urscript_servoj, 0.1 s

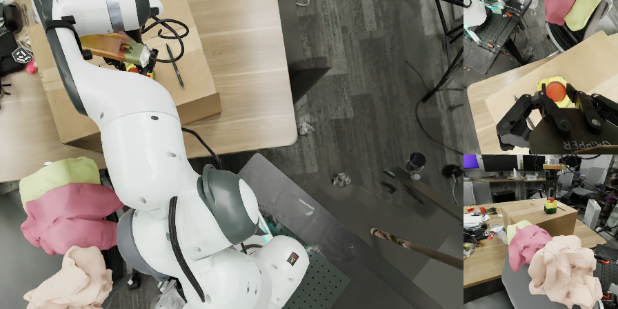R joints 5 29 -35 -83 28 84 28, 571 -155 315, -23 38 -90, 86 50 -1, 41. Camera 208 -119 1136, 6 -7 -100, -74 -68 0
servoj([0.0798, 0.5107, -0.6068, -1.4434, 0.4920, 1.4601, 0.4804])
rq_move(123)

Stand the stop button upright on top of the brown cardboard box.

rq_move(233)
